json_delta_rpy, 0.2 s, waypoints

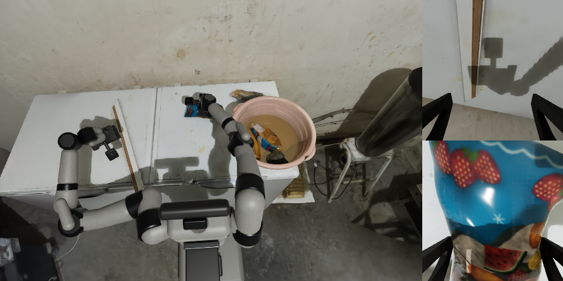R 642 -32 60, 26 15 -96, 96 -13 24, 88. L 413 424 184, 36 19 -91, -47 88 0, 79. Camera -120 -45 1073, 48 -1 -88, -7 -100 -2

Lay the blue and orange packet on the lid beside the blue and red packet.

{"right": {"position": {"x": -0.3, "y": -4.0, "z": -4.0}, "rotation": {"roll": 0.3, "pitch": 0.7, "yaw": -0.3}, "grip": 1.00}, "left": {"position": {"x": 0.1, "y": 0.2, "z": 0.2}, "rotation": {"roll": -0.1, "pitch": -0.6, "yaw": -0.1}, "grip": 0.89}}
